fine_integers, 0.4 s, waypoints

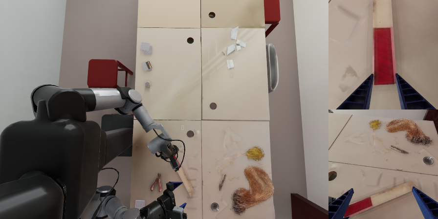R 442 -212 236, 80 14 -59, 18 -98 1, 103. L 396 -81 34, 29 -52 -80, -88 -48 -1, 41. Camera 339 168 914, 0 8 -100, 100 2 0
44248,-21209,23647,-27199,-2523,-13875,10340,39551,-8057,3413,23367,-13860,7775,4089

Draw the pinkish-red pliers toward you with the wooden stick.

44248,-21209,23647,-27199,-2523,-13875,10340,41761,-9383,2072,25317,-11188,8337,1992
